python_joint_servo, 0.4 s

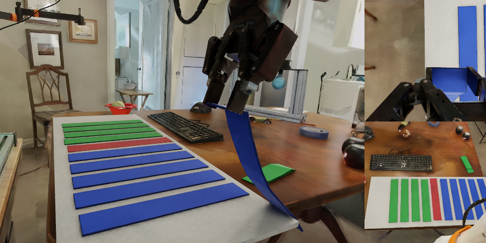R joints -19 18 -22 -108 -9 112 -36, 394 -396 206, -35 -5 -94, -1 100 -5, 50. Camera 199 -654 249, 46 86 -22, 89 -46 5
arm.servo_j([-0.323, 0.314, -0.390, -1.890, -0.164, 1.954, -0.634])
arm.gripper.move(0.050)

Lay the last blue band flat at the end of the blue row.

arm.servo_j([-0.335, 0.266, -0.453, -2.210, -0.261, 2.202, -0.642])
arm.gripper.move(0.036)
